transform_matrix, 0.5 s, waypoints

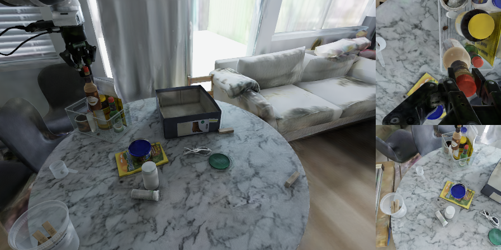R 588 215 311, -1 1 -100, 99 17 -1, 28. Camera 237 -516 577, 66 47 -58, 58 -81 0
matrix: -0.166 0.986 -0.013 0.588 0.986 0.166 0.011 0.215 0.013 -0.011 -1.000 0.311; gripper: 0.028

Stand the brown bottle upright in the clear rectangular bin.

matrix: -0.159 0.987 -0.007 0.599 0.987 0.159 0.008 0.215 0.009 -0.006 -1.000 0.307; gripper: 0.000
